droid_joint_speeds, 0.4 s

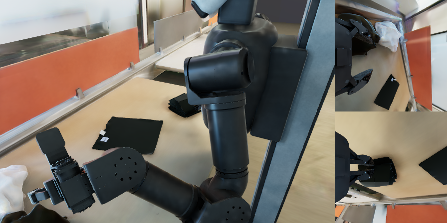R joints 44 -18 -2 -131 67 42 33, 277 -431 57, 60 -38 -70, 59 -38 71, 10. L joints 13 16 46 -131 -18 54 -80, 374 447 231, 75 -31 -59, -38 -92 0, 92. Camera -107 714 730, 38 -77 -51, -90 -44 0

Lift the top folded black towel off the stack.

[0.05, -0.23, 0.10, -0.57, 0.37, 0.37, 0.73, 1.00, 0.00, 0.00, 0.00, 0.00, 0.00, 0.00, 0.00, 0.00]
